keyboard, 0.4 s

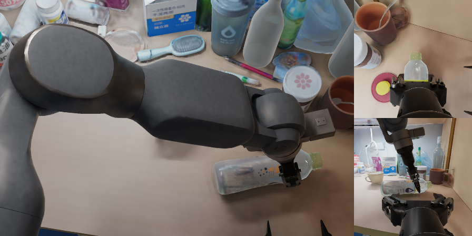R 232 879 167, -1 21 98, 100 0 1, 103. L 243 917 289, 30 95 4, 15 0 -99, 67. Camera 941, 0 91 40, 100 0 0

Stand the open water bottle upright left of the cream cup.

L> a2 r42 s1 i2 l12 x40
